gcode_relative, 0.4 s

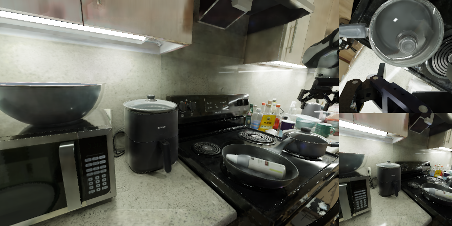R 492 -532 297, 14 -15 -98, 76 65 1, 86. Camera 163 451 423, 88 -42 -22, -42 -91 3

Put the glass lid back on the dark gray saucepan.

G91 G1 X-3.4 Y3.3 Z24.4 A0.2 B0.3 C-0.4 S87.6
